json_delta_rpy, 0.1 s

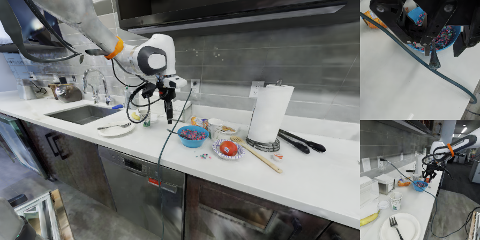R 554 5 161, 10 3 -99, -63 -77 -8, 42. Camera 165 -393 402, 70 59 -40, 65 -76 1

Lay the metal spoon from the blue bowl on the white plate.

{"arm": {"position": {"x": 0.6, "y": 0.7, "z": -6.8}}}
